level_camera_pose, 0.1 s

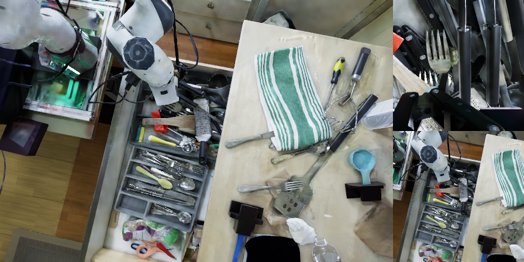R -66 813 243, 17 98 6, 55 -15 82, 87. Camera 750, 0 99 11, 100 0 0
R484703311517598506555485582087

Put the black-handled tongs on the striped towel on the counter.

R485703310518598506555485582087
